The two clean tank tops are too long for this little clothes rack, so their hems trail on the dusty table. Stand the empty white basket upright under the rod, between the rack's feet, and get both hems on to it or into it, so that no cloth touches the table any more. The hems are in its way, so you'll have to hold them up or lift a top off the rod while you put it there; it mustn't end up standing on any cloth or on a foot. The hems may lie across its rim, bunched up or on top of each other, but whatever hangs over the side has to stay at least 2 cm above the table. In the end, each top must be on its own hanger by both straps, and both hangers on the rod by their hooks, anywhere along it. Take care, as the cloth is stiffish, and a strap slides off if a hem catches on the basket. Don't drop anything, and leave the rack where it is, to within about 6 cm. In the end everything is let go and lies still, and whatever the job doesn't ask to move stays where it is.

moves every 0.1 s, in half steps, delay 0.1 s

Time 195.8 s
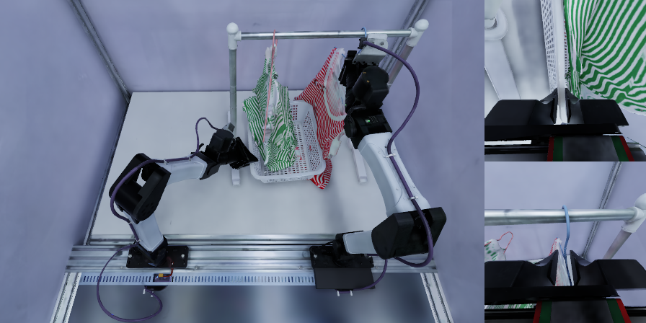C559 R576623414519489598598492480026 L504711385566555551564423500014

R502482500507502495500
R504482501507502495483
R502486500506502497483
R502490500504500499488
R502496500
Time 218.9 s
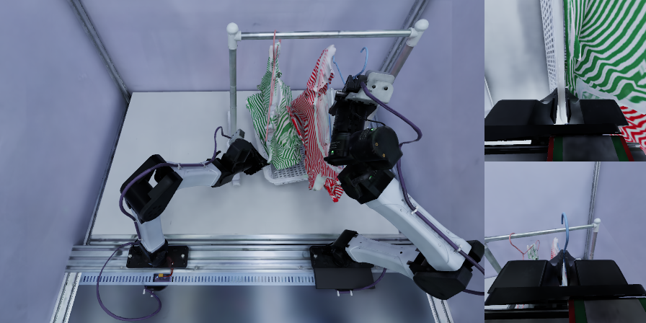C559 R557601373524470592597501475004 L515712382559554560564423506014

R480476564504492502496 L501504510
R484472546507492505496 L501504510
R491464523509492505496 L501504510
R492464517509494505496 L501504510
R494464515509494505496 L501504510
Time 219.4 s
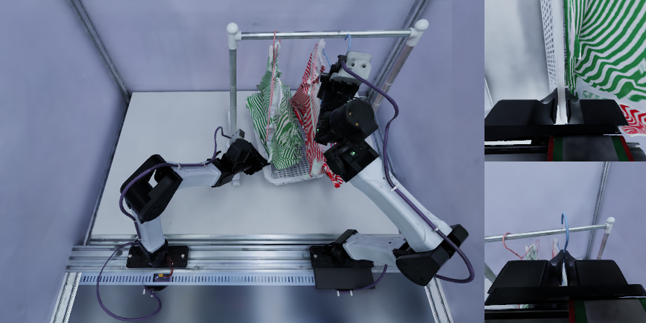C559 R554604386524473593597499475004 L515712382559554560564423506014

R496464518509496505496 L501504510
R496466516508496503496 L501504510
R494466511508496503496 L501504510
R497466510510496503496 L501504510
R497466510509498505496 L501504510
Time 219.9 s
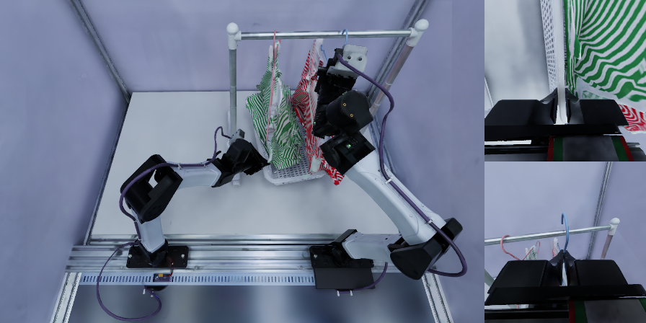C559 R553604390524473593597499475004 L515712382559554560564423506014

R499466510509498505496 L501504510
R498464504509498505496 L501504510
R501462496509496505496 L501504510
R503460490511496506496 L501504510
R503460490511496506496 L501504510
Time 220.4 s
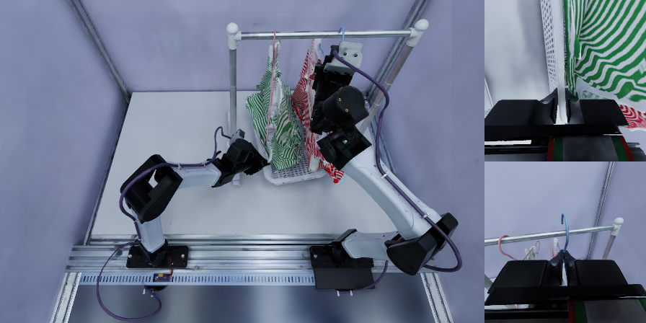C559 R552605393524474593597498475004 L515712382559554560564423506014

R503462490511496506496 L501504510
R501462490511496506496 L501504510
R501464490509498505496 L501504510
R501472492507498505496 L501504510
R501484496 L501504510
